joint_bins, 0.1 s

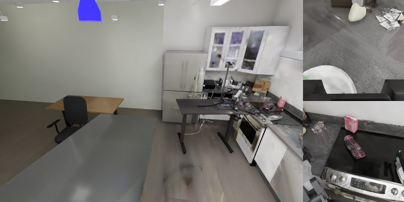R joints 47 155 131 -11 4 3, 474 490 60, 61 55 -57, 67 -74 0, 33. Camera -1132 -2548 1230, -13 90 -42, 99 14 0

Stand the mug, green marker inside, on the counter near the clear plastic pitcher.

128 128 127 129 128 128 127
